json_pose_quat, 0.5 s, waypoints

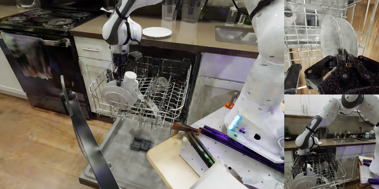R 576 220 -143, -18 21 -96, -64 72 27, 6. Camera -160 548 387, 67 -43 -61, -54 -84 0
{"arm": {"position": [0.576, 0.220, -0.143], "rotation": [0.047, 0.353, -0.925, -0.129], "gripper": 0.006}}

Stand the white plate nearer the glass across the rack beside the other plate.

{"arm": {"position": [0.578, 0.222, -0.145], "rotation": [0.046, 0.353, -0.925, -0.131], "gripper": 0.000}}
